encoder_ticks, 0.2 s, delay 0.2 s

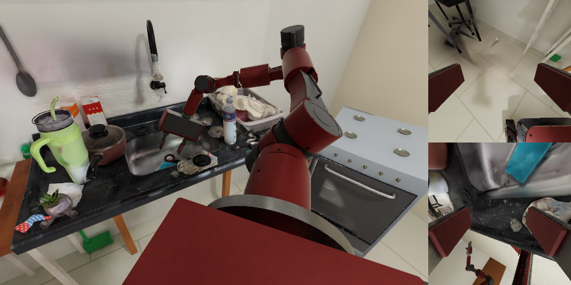R joints 30 11 -44 -89 122 54 46, 444 -600 89, 35 39 -85, -67 -53 -52, 71. L joints -66 -89 107 -128 18 56 -16, 470 417 -130, 76 -1 -65, 0 -100 2, 92. Torso joints 569. Base. Head -69 37. Camera 52 -54 606, 28 -75 -60, -93 -36 1
2386,2174,1545,1040,3433,2657,2569,71,1297,1031,3260,594,2253,2689,1862,92,569,0,0,2048,1266,2471

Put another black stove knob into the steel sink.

2342,2086,1623,971,3395,2661,2544,70,1297,1031,3260,594,2254,2689,1862,92,569,0,0,2050,1267,2470
